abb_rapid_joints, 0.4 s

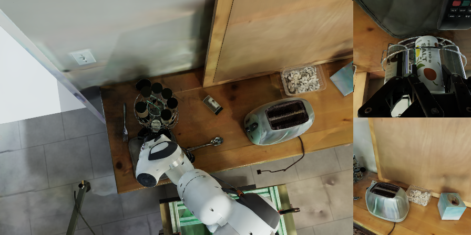R joints -10 -11 51 -153 -77 154 125, 408 262 78, 68 -13 -72, 20 98 1, 42. Camera 121 218 1448, 22 -3 -97, -13 -99 0
MoveAbsJ [-10.1,-10.5,51.3,-152.7,-77.2,153.6,124.6], vmax, fine, tool0;
g_MoveTo 41.6;

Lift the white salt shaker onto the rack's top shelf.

MoveAbsJ [-8.4,-14.8,53.3,-154.7,-78.0,152.0,128.5], vmax, fine, tool0;
g_MoveTo 1.8;
